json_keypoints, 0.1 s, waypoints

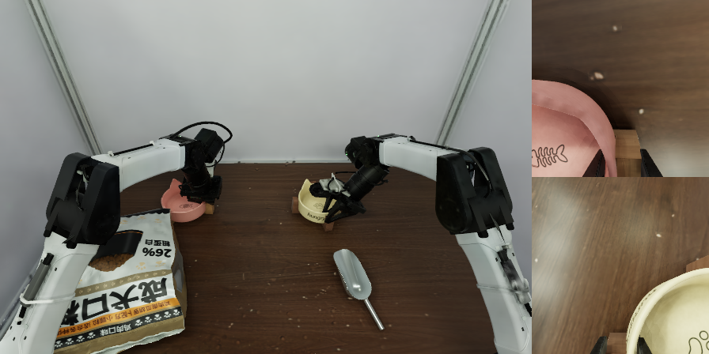R 438 -157 51, -13 60 -79, 98 21 0, 24. L 507 174 46, 34 -3 -94, -11 -99 -1, 26. Camera -161 9 669, 78 0 -63, -1 -100 0
{"right": {"points": [453.7, -228.9, 146.0, 417.1, -161.3, 51.3, 459.7, -152.1, 51.5]}, "left": {"points": [465.9, 177.8, 159.1, 504.7, 151.2, 46.3, 509.6, 197.0, 46.6]}}

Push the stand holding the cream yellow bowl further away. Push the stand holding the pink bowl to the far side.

{"right": {"points": [453.4, -227.6, 144.8, 427.2, -158.0, 50.1, 446.8, -153.9, 49.8]}, "left": {"points": [467.1, 182.1, 157.7, 509.5, 167.0, 46.0, 511.6, 186.9, 45.9]}}
